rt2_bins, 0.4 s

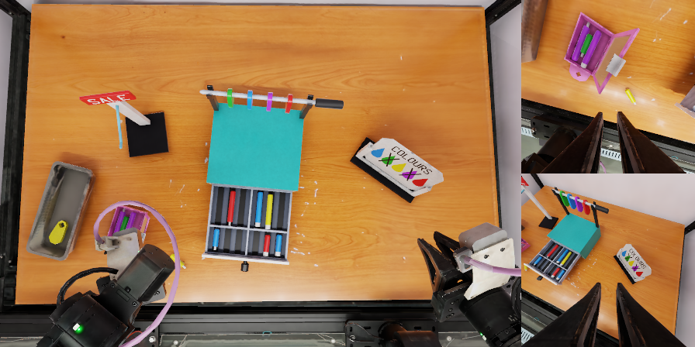R 235 -262 281, 65 25 -72, 35 -94 0, 18. L 157 215 100, 11 11 -99, 27 -96 -8, 17. Camera 298 -3 755, 8 -2 -100, 0 -100 2

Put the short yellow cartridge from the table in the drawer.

0 128 128 128 128 128 128 204 122 95 93 113 100 197 204
